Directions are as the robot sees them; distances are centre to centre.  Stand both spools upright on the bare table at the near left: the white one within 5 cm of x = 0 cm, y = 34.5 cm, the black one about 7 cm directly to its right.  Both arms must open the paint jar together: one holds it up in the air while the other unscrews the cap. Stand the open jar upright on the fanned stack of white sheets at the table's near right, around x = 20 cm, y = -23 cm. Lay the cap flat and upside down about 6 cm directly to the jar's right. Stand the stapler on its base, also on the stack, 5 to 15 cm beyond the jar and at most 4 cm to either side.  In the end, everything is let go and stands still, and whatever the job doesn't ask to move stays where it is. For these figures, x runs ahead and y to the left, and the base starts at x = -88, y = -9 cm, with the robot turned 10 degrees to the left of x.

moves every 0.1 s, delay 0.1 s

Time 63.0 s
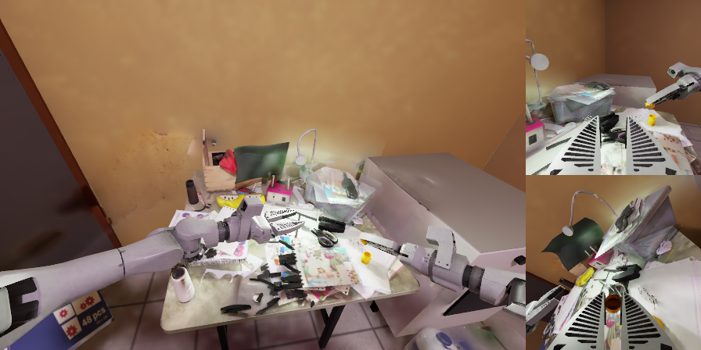C534 R584638366446540574569571513026e614587224 L530626377589520540541499409044e400572288 E500533

R509505497503499488490 L485501505499495501500
R510504498502500488490 L485500505499494501500
R509504497502500488490 L485500505499494501500
R509504497503499488490 L485500505499495501500
R509505497503499488490 L485501506499495501500
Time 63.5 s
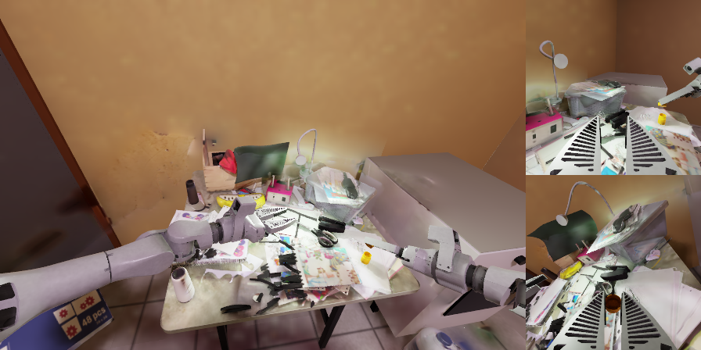C534 R589640365454547575582554516026e615585220 L523626380585521548550498413044e397569285 E500533

R509505498502499489490 L485501506499495501500
R508504498502499489490 L485500505499495501500
R509503498503500488490 L485500505499494501500
R508503497503500488490 L485500505499494501500
R508504497503499489490 L485501505499495501500
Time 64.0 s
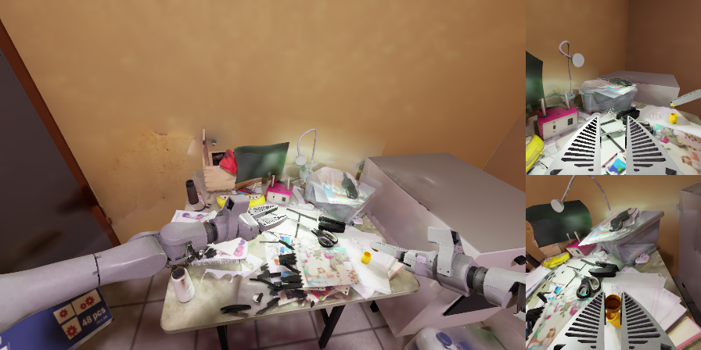C534 R594643364464553577592535518026e616582216 L516626383580523556558498418044e394567282 E500533

R508505498503499489490 L485500505499495501500
R508504498502499489490 L485500505499495501500
R506505498502499491490 L485500505499495501500
R507506498502500492490 L485501505499495501500
R506507498502500492490 L485501505499494501500
